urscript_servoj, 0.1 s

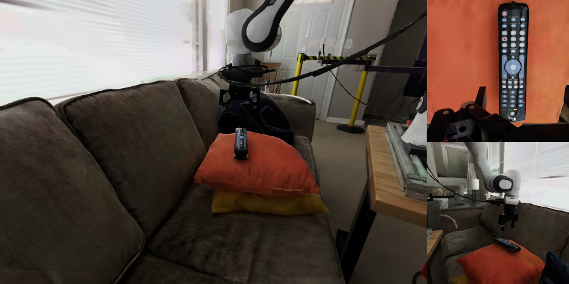R joints 7 30 2 -118 -1 143 75, 559 92 321, -9 -2 -100, 89 44 -9, 84. Camera 215 787 537, 51 -77 -39, -83 -56 1
servoj([0.1280, 0.5153, 0.0339, -2.0676, -0.0249, 2.5030, 1.3110])
rq_move(0)

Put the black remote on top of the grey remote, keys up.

servoj([0.1276, 0.4968, 0.0341, -2.0828, -0.0247, 2.4958, 1.3098])
